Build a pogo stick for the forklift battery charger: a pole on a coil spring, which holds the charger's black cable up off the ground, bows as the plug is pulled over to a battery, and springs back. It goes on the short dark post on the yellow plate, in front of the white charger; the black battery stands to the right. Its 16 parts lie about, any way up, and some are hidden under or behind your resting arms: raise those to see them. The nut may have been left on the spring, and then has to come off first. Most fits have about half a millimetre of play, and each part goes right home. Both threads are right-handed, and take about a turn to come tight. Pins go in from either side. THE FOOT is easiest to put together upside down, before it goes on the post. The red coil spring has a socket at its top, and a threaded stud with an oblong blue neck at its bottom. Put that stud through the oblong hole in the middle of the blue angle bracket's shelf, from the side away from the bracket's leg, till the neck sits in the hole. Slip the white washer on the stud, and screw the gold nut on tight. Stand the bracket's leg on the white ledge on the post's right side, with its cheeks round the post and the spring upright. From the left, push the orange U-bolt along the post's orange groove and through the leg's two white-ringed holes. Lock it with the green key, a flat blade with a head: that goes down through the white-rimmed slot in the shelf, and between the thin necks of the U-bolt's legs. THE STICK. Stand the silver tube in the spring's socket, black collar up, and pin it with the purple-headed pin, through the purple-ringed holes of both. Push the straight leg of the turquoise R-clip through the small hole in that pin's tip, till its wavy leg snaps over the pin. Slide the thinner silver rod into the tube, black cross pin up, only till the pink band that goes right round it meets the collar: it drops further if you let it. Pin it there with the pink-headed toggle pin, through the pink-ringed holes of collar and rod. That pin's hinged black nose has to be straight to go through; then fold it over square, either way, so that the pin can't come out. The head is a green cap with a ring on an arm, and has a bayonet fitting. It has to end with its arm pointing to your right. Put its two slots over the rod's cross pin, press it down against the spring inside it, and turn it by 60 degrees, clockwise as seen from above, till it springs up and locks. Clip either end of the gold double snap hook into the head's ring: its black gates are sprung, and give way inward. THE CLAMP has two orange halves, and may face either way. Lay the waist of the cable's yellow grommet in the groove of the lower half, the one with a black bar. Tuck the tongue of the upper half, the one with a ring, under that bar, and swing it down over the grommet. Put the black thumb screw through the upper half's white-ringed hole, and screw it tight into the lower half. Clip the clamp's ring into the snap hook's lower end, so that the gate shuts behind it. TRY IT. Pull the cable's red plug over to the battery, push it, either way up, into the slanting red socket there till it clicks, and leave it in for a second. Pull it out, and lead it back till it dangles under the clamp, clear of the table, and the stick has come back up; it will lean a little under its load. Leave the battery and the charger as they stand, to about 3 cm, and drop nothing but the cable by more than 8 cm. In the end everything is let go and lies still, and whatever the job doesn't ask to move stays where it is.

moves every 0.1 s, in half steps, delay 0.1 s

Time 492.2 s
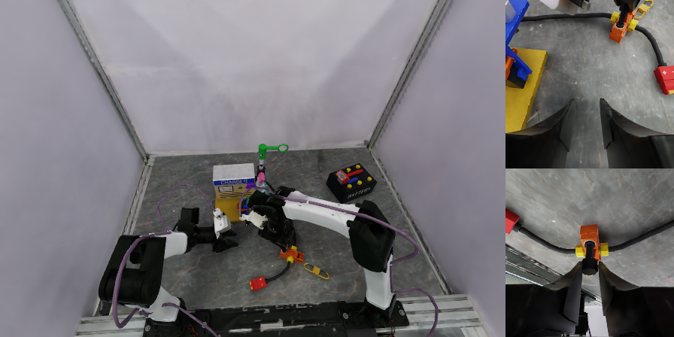C549 R526706336501600497547502588022 L484710345593532517518498402036

R497506503
R497506503
R497506503
R497506503
R497506503
R497506503
R497506503
R501502502501498502519
R504498499501498502519
R504498499501498502518
R513492488
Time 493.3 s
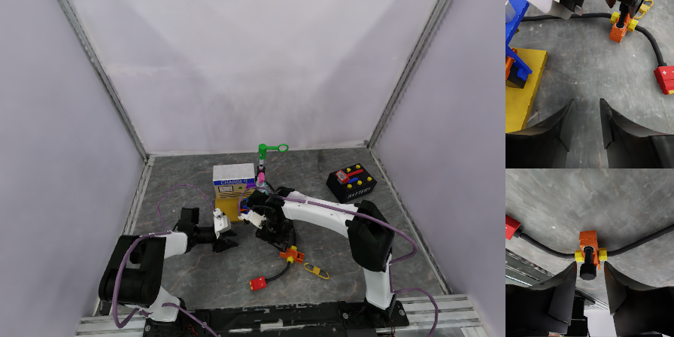C549 R524708338499600499547501588039 L484710345593532517518498402036

R517486479496488495500
R516486470496476493500
R519486472496450493500
R519484474496428495500
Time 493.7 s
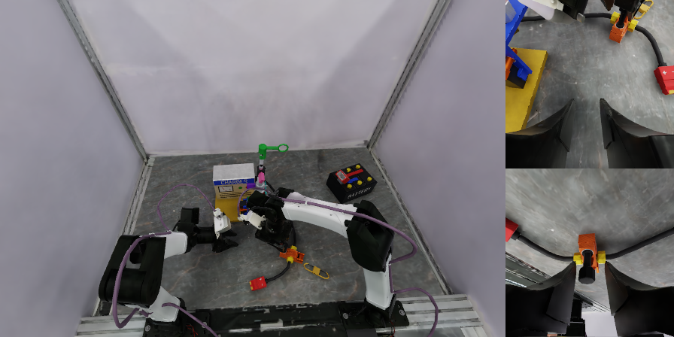C549 R524708338498600500545501589040 L484710345593532517518498402036

R521482477496410495500
R520478482499402496500
R517470487499396498500
R516466489500394500500
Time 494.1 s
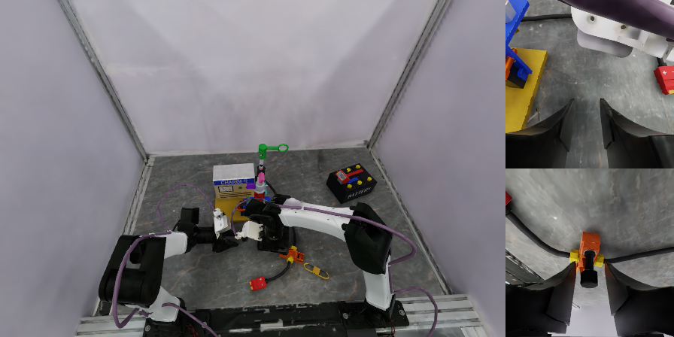C549 R525711336503600498506502600040 L484710345593532517518498402036

R515462494501392502500
R515464494501392504500
R513466496501392504500
R511468495501392502500
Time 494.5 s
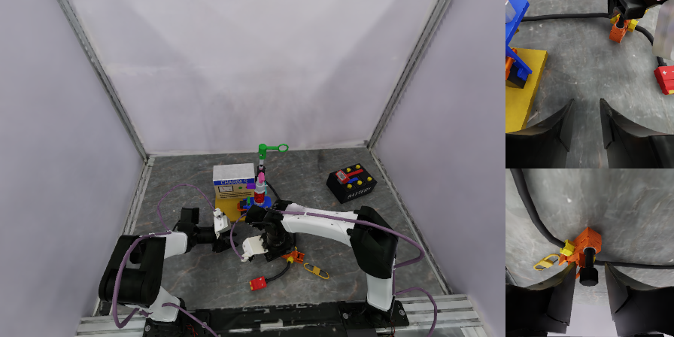C549 R527710336504600499459503591040 L484710345593532517518498402036

R503468497501392502500
R498468501501390502500
R498470501501418502500
R499470498501446502500
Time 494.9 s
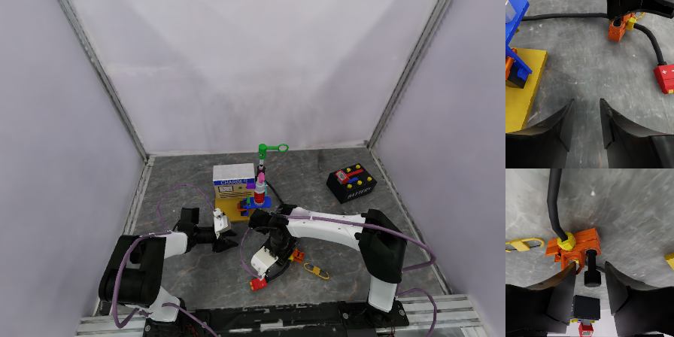C549 R527710336504600500421503562040 L484710345593532517518498402036

R503472495501472502500
R506472492501484502500
R509472489501490502500
R509472489501494502500
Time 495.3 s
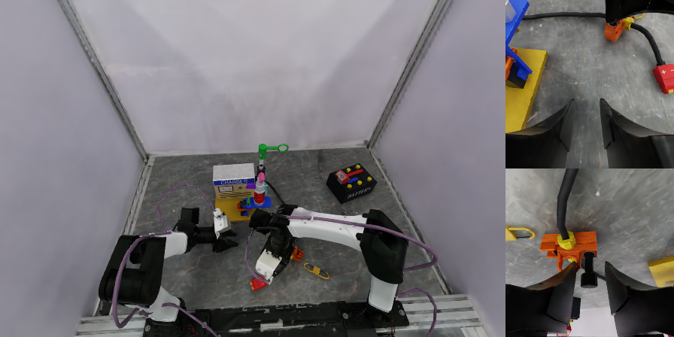C549 R526710337503600500413503549040 L484710345593532517518498402036

R511474488
R509482489
R510496491
R510504491496500495500
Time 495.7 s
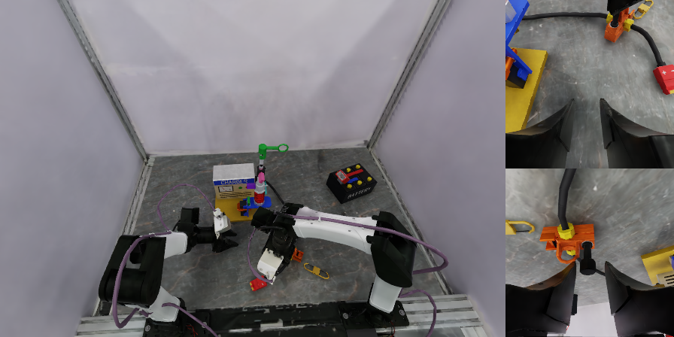C549 R525706337500600503412498547040 L484710345593532517518498402036

R507506494
R503506497
R501506498
R500506500
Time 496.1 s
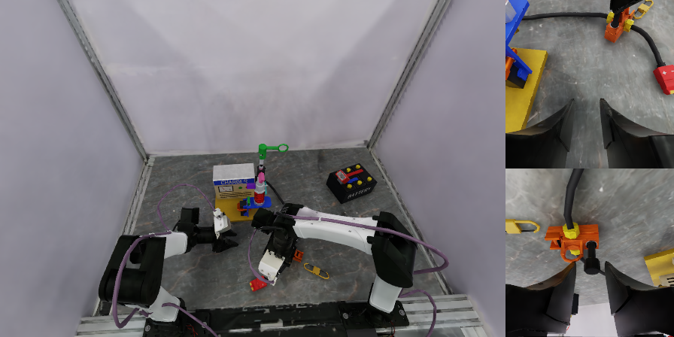C549 R526706336501600502411500546040 L484710345593532517518498402036

R500504500
R498504501
R498504501
R499504502
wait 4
R499502504498502501500
R498500507496502501500
R496498509494502502500
R493494512493500504500
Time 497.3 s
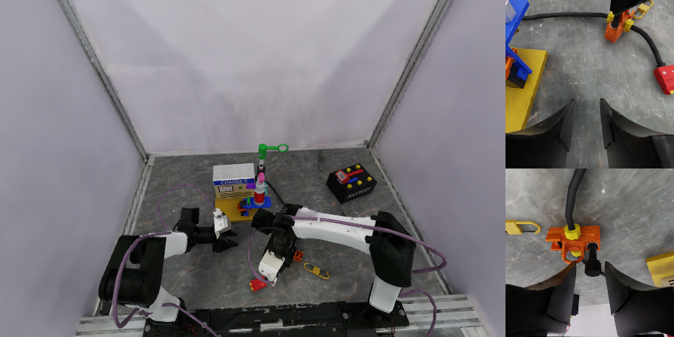C549 R527707336503600501411502546040 L484710345593532517518498402036

R491490513493500506500
R489488513496500507500
R490488509498500507460
R490488507498500507460
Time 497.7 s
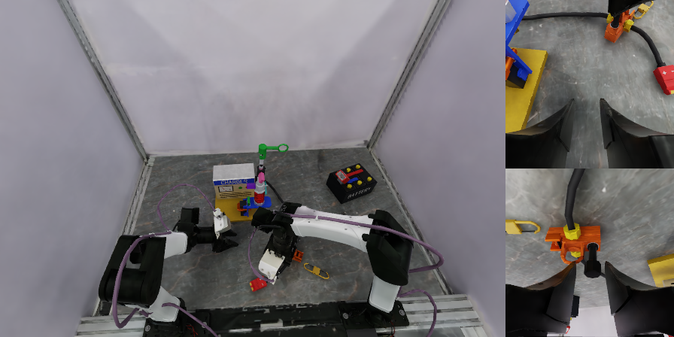C549 R527707337503600499412503547033 L484710345593532517518498402036

R490488507498500507474
R490488507498500507478
R490488507498500507478
R492490507499500504478
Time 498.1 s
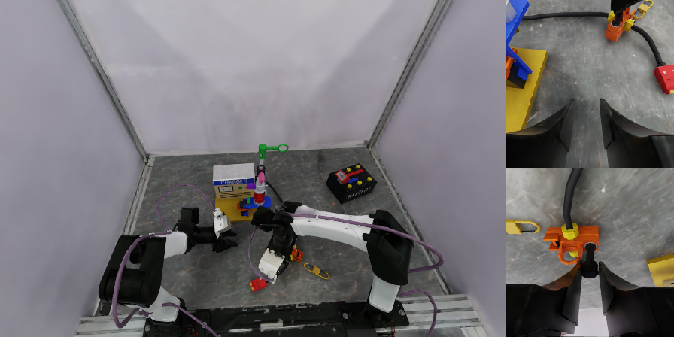C549 R527707337502600498412503547023 L484710345593532517518498402036

R493494504
hold
R500504500
R502510499
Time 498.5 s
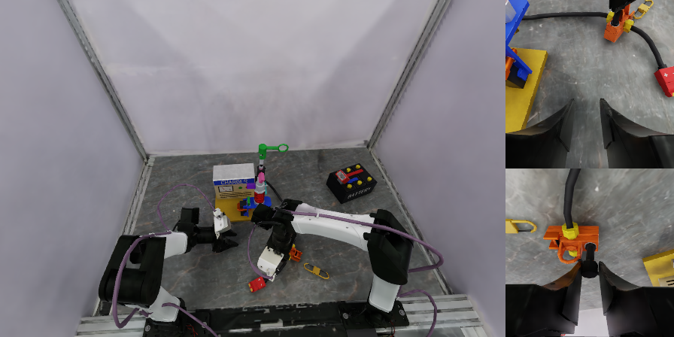C549 R525706337500600498411501546023 L484710345593532517518498402036

R502512499
R502516499
R499516502499510498490
R493516506499520498490
R494512508499548498490
R495506510502574499490
R500504508502594499490
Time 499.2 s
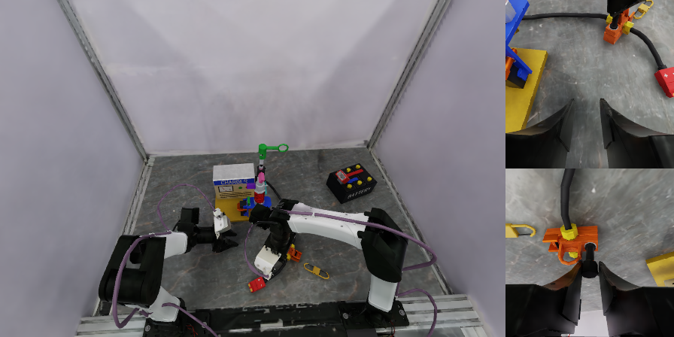C549 R525707338501600497416503554022 L484710345593532517518498402036

R504504505502604499490
R507504504502608499490
R507506502501610498490
R509506502499612498490
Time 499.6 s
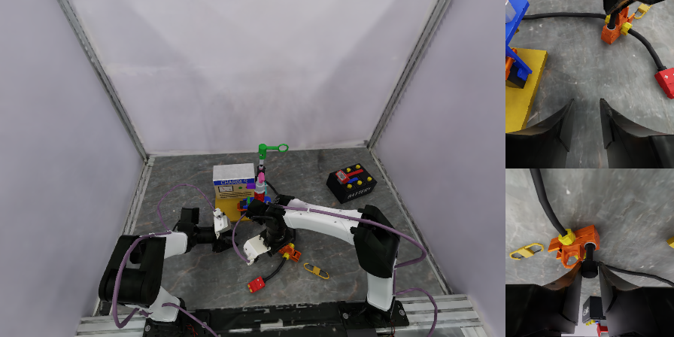C549 R524707340500600498446502584022 L484710345593532517518498402036

R508506500499612498490
R512506497499612498490
R510506493499612496490
R504506486499612496490
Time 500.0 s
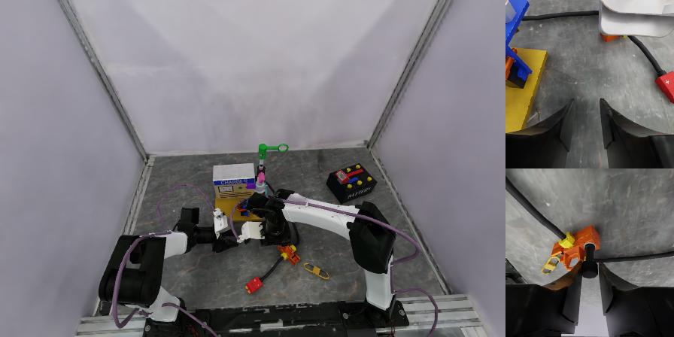C549 R525707341499600498486502599022 L484710345593532517518498402036

R499506482499614496490
R499506482499586496490
R500506485499558496490
R501506489499534496490
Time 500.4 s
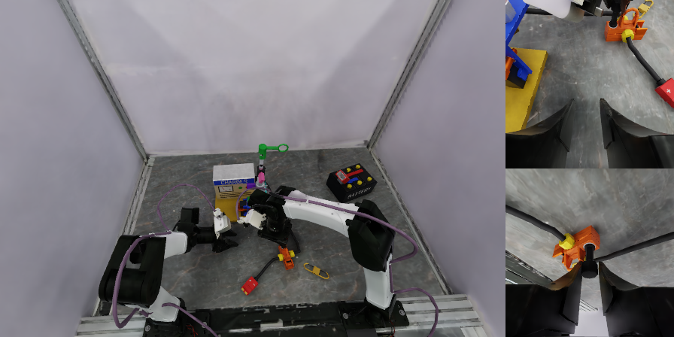C549 R525707340498600499535501594022 L484710345593532517518498402036

R502506491499522496490
R504506491499516496490
R504506491499512496490
R504506491497510497490
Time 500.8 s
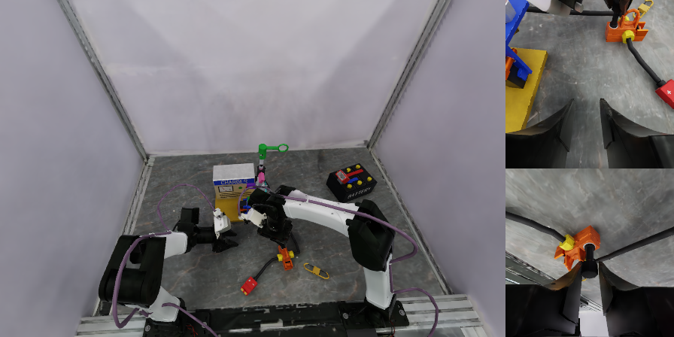C549 R525707340499600500543501590022 L484710345593532517518498402036

R504506493498506499490
R502506493
R502506493
R502506493
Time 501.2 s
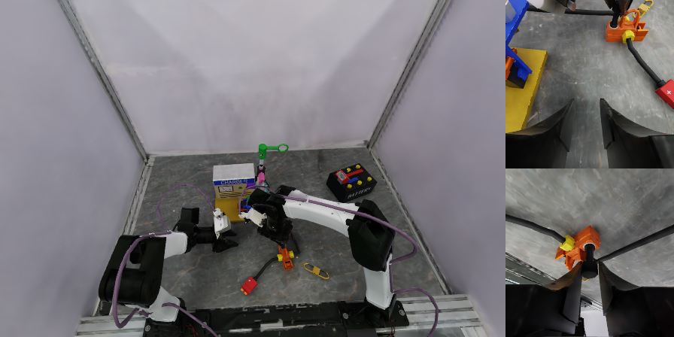C549 R525707340499600500546500589022 L484710345593532517518498402036

R504506493
R504506493
R504506493498498499523
R504506493498498499523
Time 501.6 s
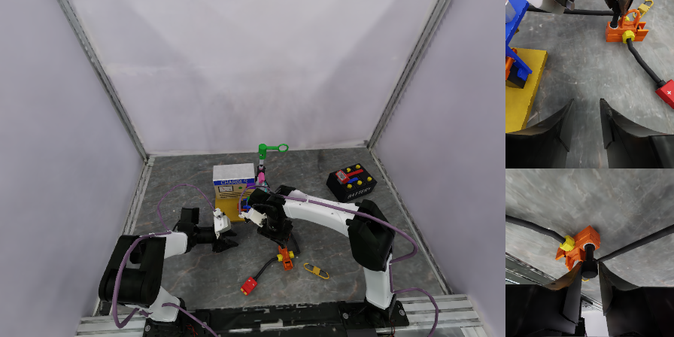C549 R525707340499600500547500588022 L484710345593532517518498402036

R505504494498498499521
R499498504
R495492512507496502500
R493490512507496502500
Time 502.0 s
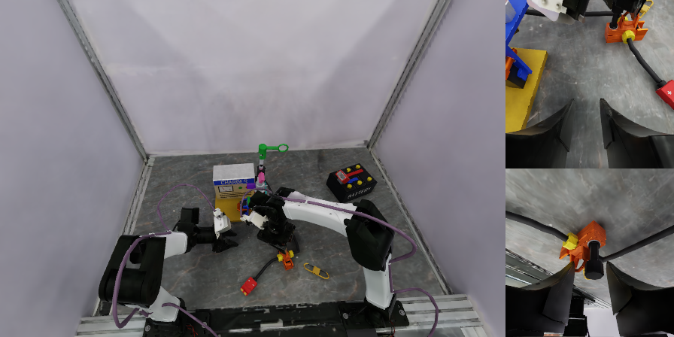C549 R527709337501600496548503588044 L484710345593532517518498402036

R496490514507496502500
R501458510507498502500
R506424505505498503500
R530426487505498503500
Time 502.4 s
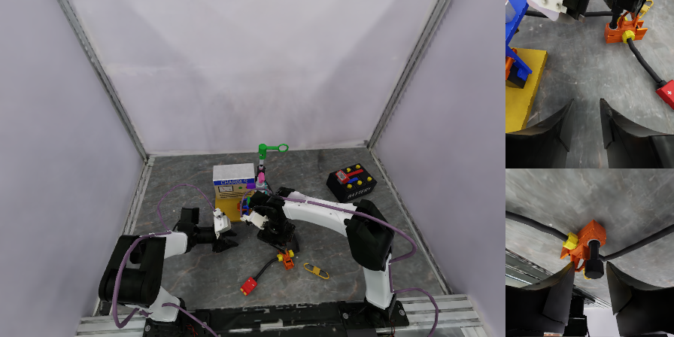C549 R527708337501600496548503588044 L484710345593532517518498402036

R554440470507500502500
R566460460506500500500
R575490456
R570512461
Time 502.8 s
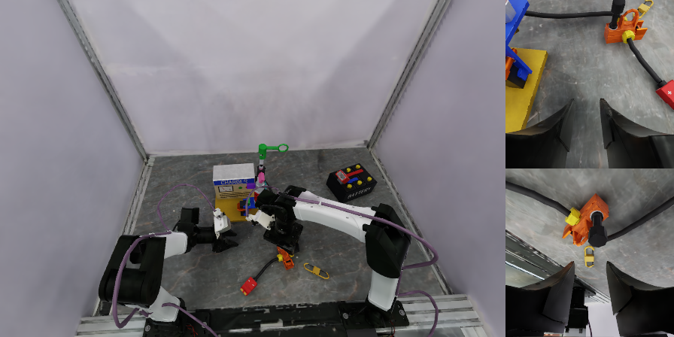C549 R532702333500600497548503588044 L484710345593532517518498402036

R561524468
R557530473507502502500
R545530483510502507500
R544532485510502507500
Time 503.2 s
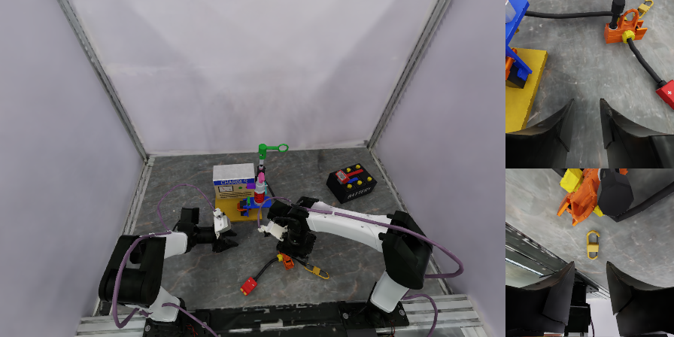C549 R542705325504600494548503588044 L484710345593532517518498402036

R527520494510500507500
R517518501510500507500
R514518504510500507500
R519520501507500504500
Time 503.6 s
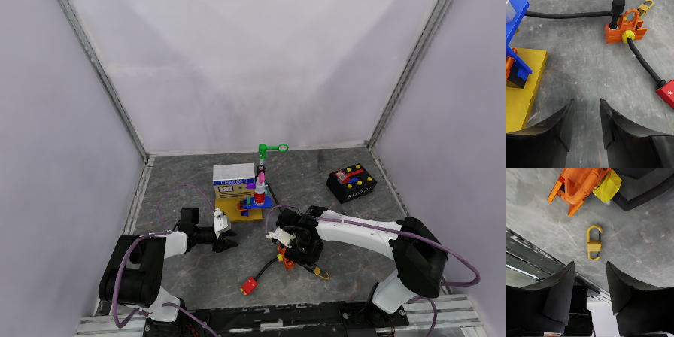C549 R549710321503600496548502587044 L484710345593532517518498402036

R519516501507500504500
R514512504507500504500
R512510505507500504500
R512508505507500504500
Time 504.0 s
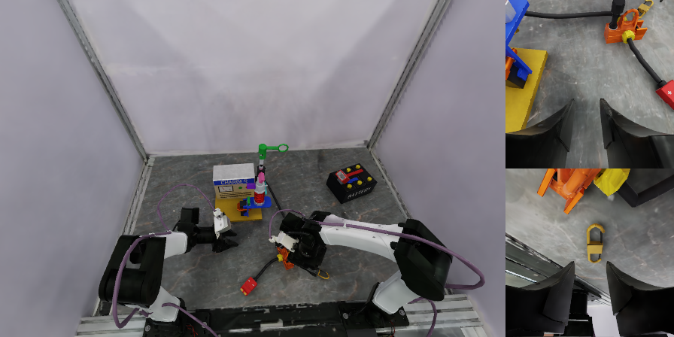C549 R551714319503600496549502587044 L484710345593532517518498402036

R513508502507500504500
R513508502507500504500
R510504505507500504500
R507502508507500504500
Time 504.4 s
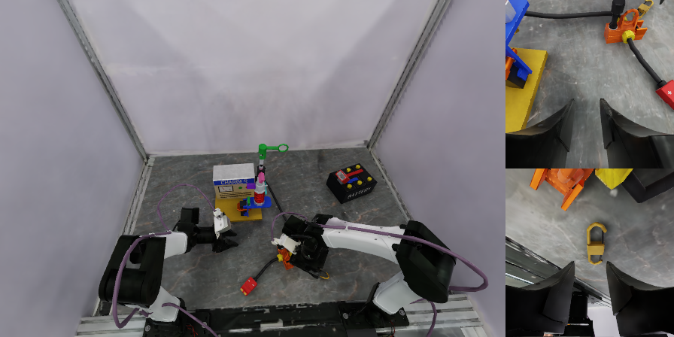C549 R553716318502600496549502587044 L484710345593532517518498402036

R503498510507500502500
R505498509507500502500
R505496509507500502500
R505496509505500503500
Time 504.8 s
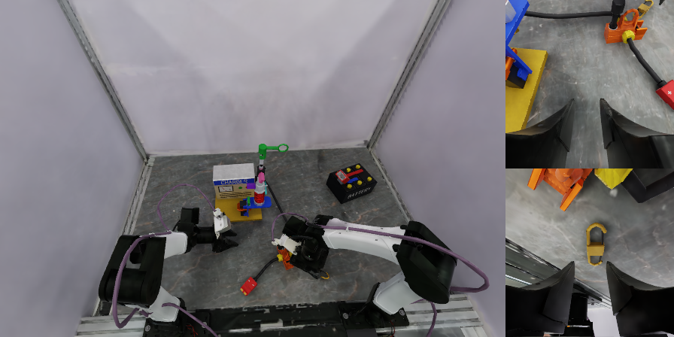C549 R553716318502600497549502587044 L484710345593532517518498402036

R504496507
R504498505
hold
hold
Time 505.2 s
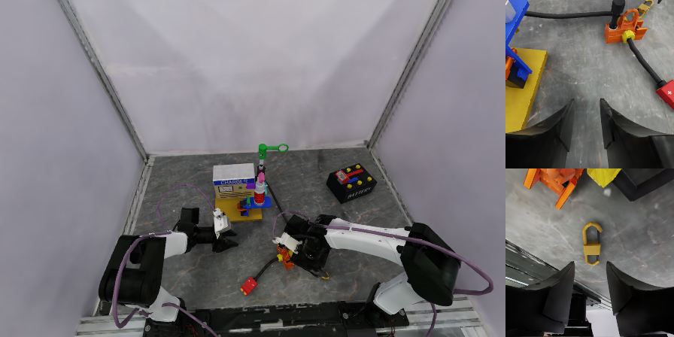C549 R554716319501600499549501587044 L484710345593532517518498402036

hold
hold
hold
R501504502505500511500 L521502479497496505488
R501510502510500520500 L540506457497492511488
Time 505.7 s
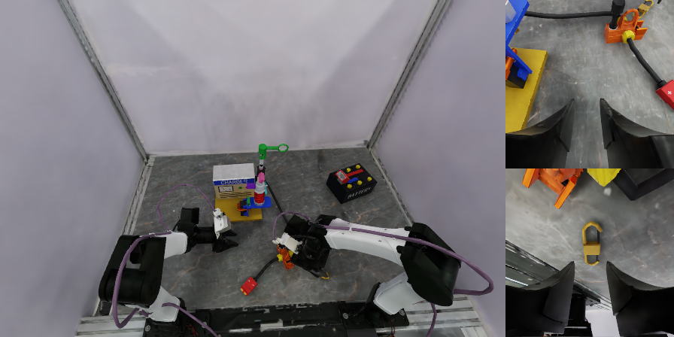C549 R554716319501600499549500587044 L484710345593532517518498402035

R501512502512498526500 L551508446498490515491
R493512506513498530500 L551504448499484517487
R484516511512496534500 L550502463499478519488
R482518509511496532500 L542506467499474517491
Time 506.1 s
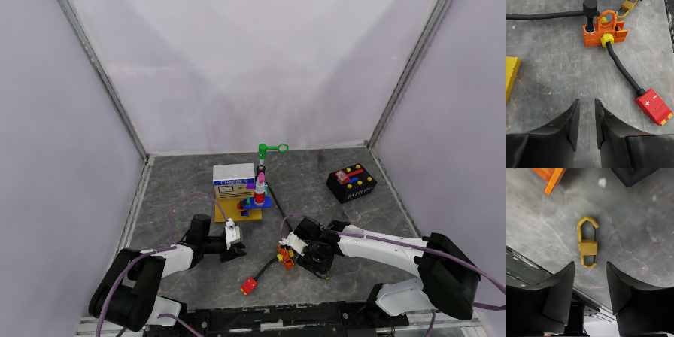C549 R557718319491599506549499587044 L493711334591539514516497401018

R479520508507496525500 L544508464497472518492
R473518508506496519500 L541510469497468518492
R473520508502496514500 L538510474499470517500
R479516506501498510500 L523506491501472512500
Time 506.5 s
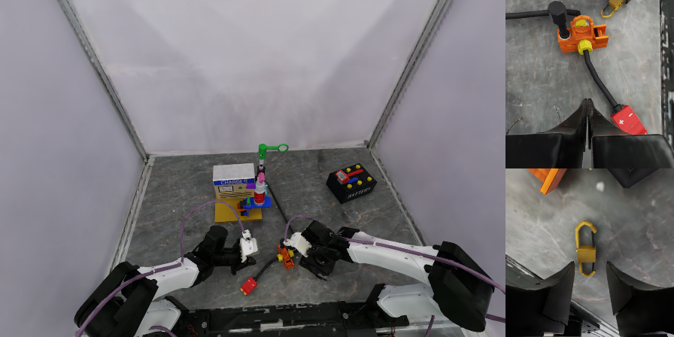C549 R556720320482598510549500587044 L502712324587547516519497402001

R482512503498498507500 L513506501501472510500
R485508500497498505500 L511502503502474508500
R487508499495498506500 L516500497502476506500
R489508497495498504500 L517496495503480503500
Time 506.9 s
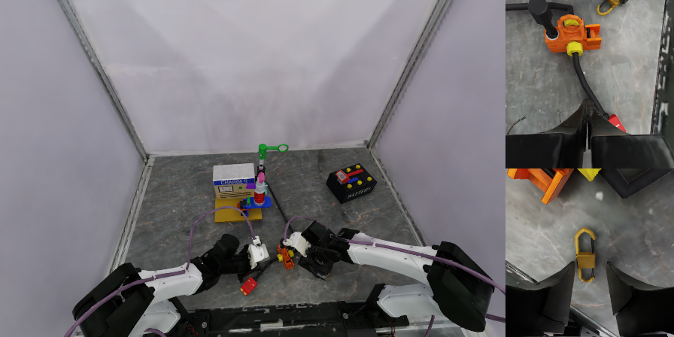C549 R555721321480597512548499588044 L506714320582554521526498403001

R491508496495498504500 L513494502505480503500
R493506496 L510492507504482501500
R495504497 L510490507504484501500
R496500499 L513488509504486501500
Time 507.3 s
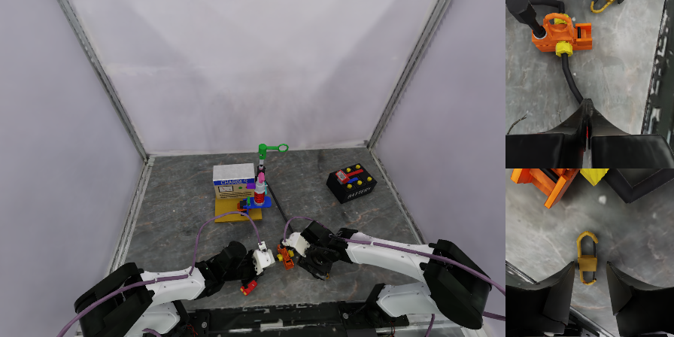C549 R554722321479597510548501588044 L508715317579557523529498404001

R498500499 L514488506504486501500
L513486509504488499500
L513484515505488496500
L510482520505490496500
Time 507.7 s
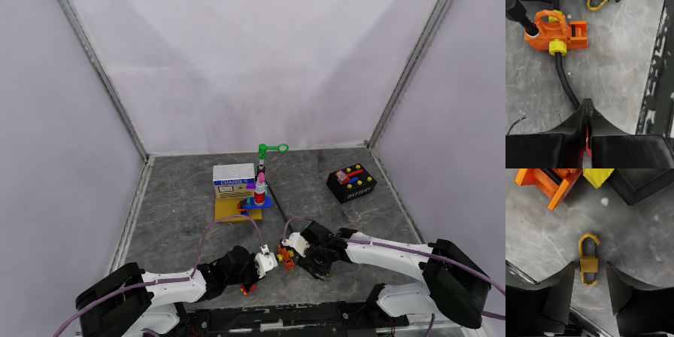C549 R554722320478597510547502588044 L509716315577558525531499405001

L510482520505490496500
L512482519505492496500
L511482518505494494500
L511482516505494494500
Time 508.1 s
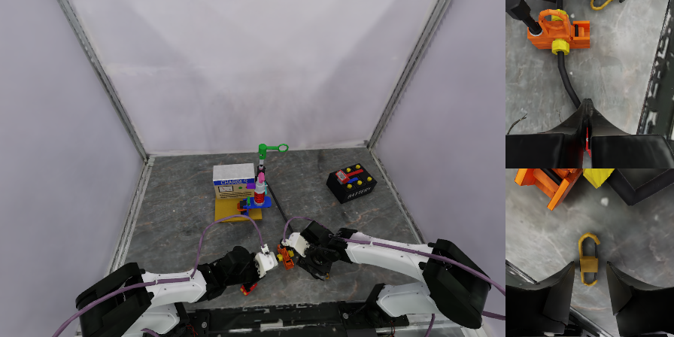C549 R554722320478597510547502588044 L509716315577558527533500406001

L508488512503496497500
L507490508
L506492507
L502496501
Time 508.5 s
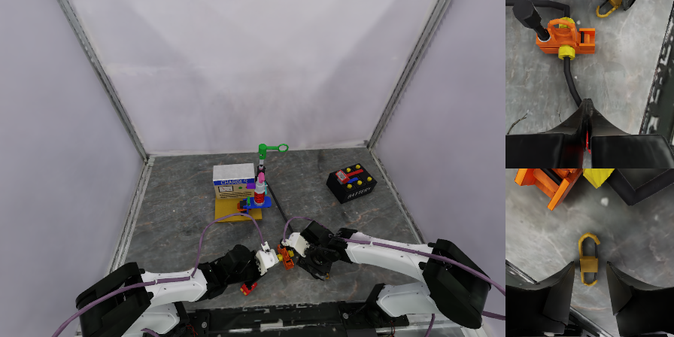C549 R554722320478597510547502588044 L510715317576558529535500407001

hold
hold
R502500501500502500460
R502500501500500500460
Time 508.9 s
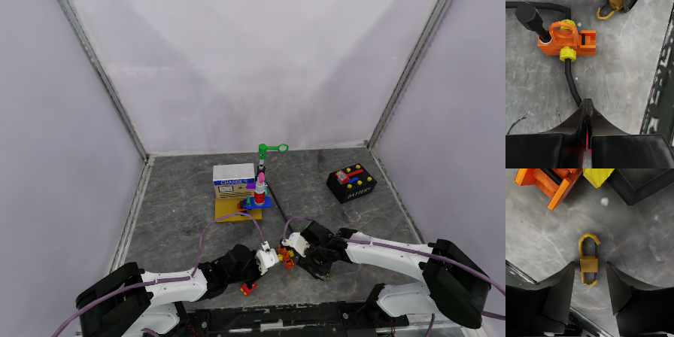C549 R554722320478597510547502588038 L510714317577557530536501407001

R502500499500500500469
R500500500500500500477
R500500500500500500477
R500500500500500500477
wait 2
R508472500
R515442502
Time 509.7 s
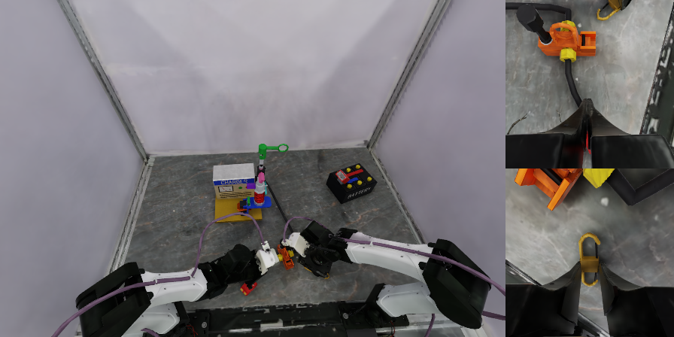C549 R554722320478597510547502588024 L510714317577557530536501407001

R517430516495510512490
R512424534495518526490
R510440541490524536490
R508456533485522542490
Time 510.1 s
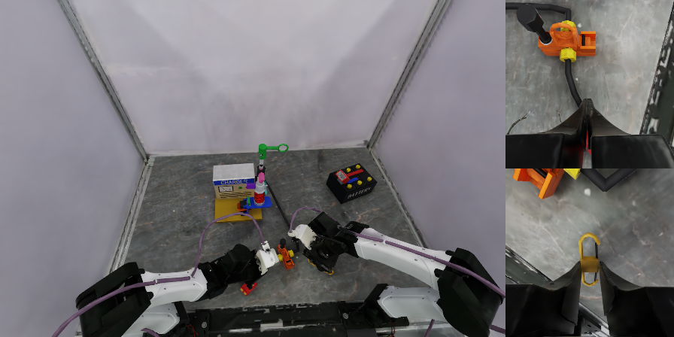C549 R557715324474596510555506583024 L510714317577557530536501407001

R499460532486520546490 L527508507
R490458536489518549490 L555514517498502499500
R481462528495508539490 L554514520
R478460531495508539490 L570502532500498494500
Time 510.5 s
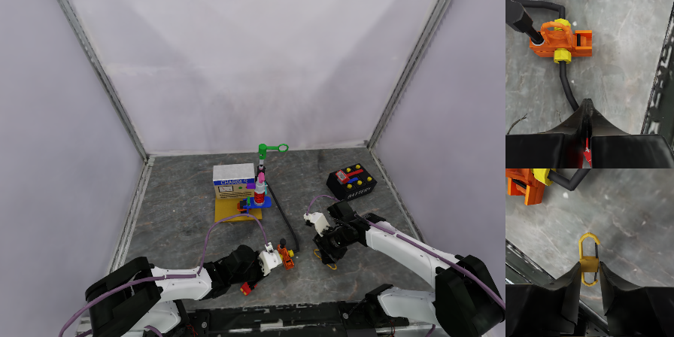C549 R561713328461592508565521573024 L512716317576558528534500406001

R478462533493512542490 L581490537502496487500
R484466530495510535490 L572490531503496489500
R485466534495514539490 L563492530502492491500
R477462536496516543490 L552488529502486493500
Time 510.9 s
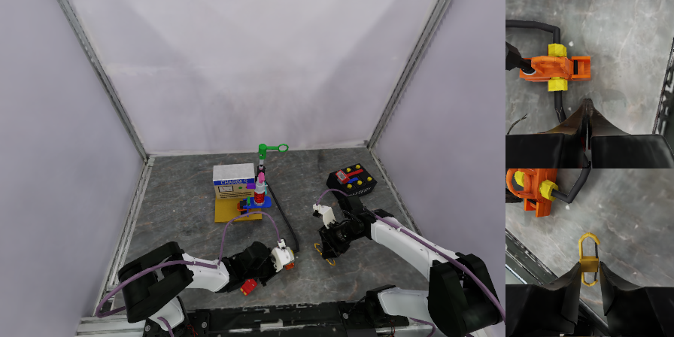C549 R561710331448585508568536564024 L523719320577558526533498406001

R473460543494522550490 L556486530502482493500
R475458549494526552490 L554490530501478496500
R468456547495526554490 L547492532501474498500
R464456542493528554490 L542492536501468498500
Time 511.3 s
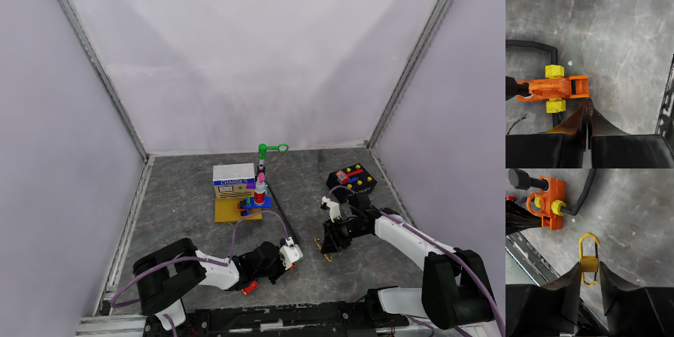C549 R561708335435575512568551553024 L530719322577557529537498407001

R461458536491528555490 L539492541501466498500
R458464529486528554490 L533494542500464500500
R459468524484530554490 L530494547500462500500
R459468524484530554490 L525496551501462502500
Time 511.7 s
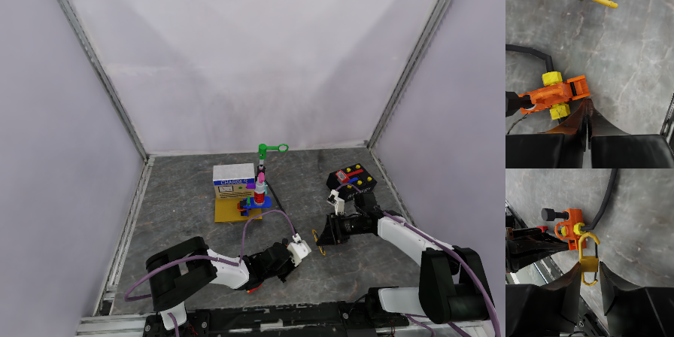C549 R557704340423561520563566540024 L537718325574555538547497412001

R460464528487532556490 L519502553499460502500
R459458533491532555490 L513504552499460504500
R461452536493532556490 L504506543499468504500
R461446538495530556490 L498506530499478504500
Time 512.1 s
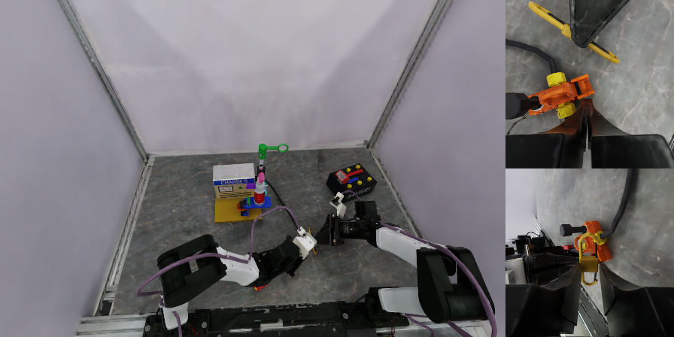C549 R552705342416546529553582521024 L542717331568555548559497420001

R470446534502520543490 L478486502499490504500
R479452527506510529490 L463466481501498504500
R484458517509500518490 L452446464501502504500
R488468508510496512490 L432444474505518496500
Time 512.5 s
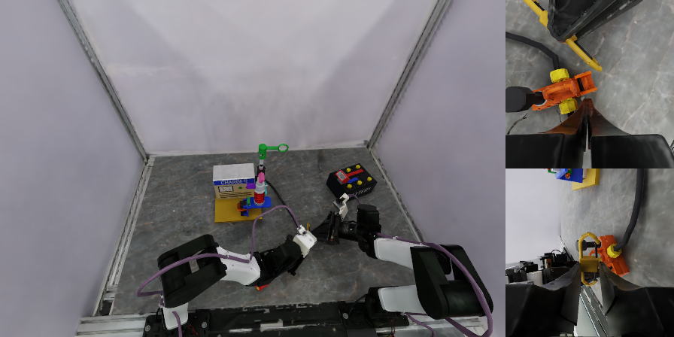C549 R550701346414533540541591512024 L541715330566555550562497422001

R489480499507494508490 L417462493508530491500
R489484497506494507490 L406494513510540491500
R490490495505494503490 L408506529511546488500
R494496495 L432496524514552483500
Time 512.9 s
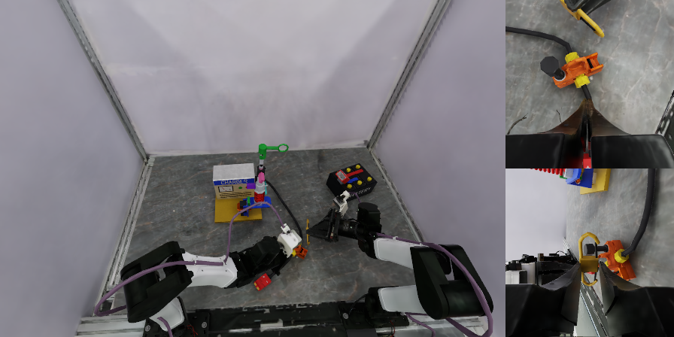C549 R548698347413529540537592515024 L528710330574551544554495416001

R499500496 L454482513517554479500
L468476503517552479500
L483478492514540483500
L485482490513536486500
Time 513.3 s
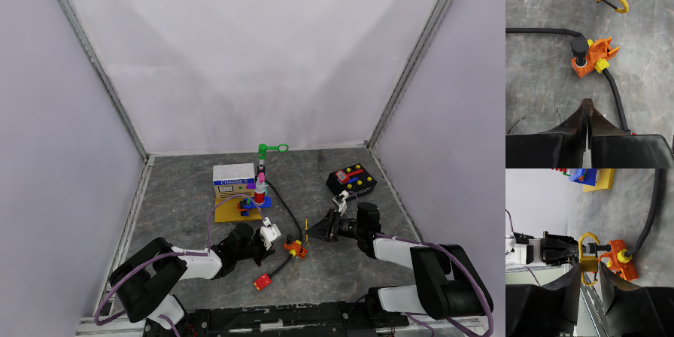C549 R548698347412528539536592516024 L519710335583545533540494408001

L485488490511530488500
L477494494510526491500
L475498499508520493500
L478502496507520494500
